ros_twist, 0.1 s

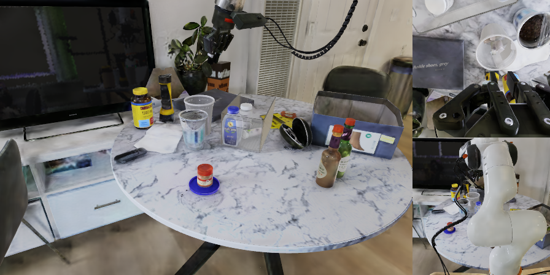R 838 3 290, 31 5 -95, -20 98 -1, 22. Camera 152 596 460, 69 -56 -46, -63 -77 1

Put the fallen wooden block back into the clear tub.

twist: {linear: {x: -0.052, y: -0.016, z: 0.053}, angular: {x: -0.01, y: 0.09, z: 0.01}}
gripper: {position: 0.023}
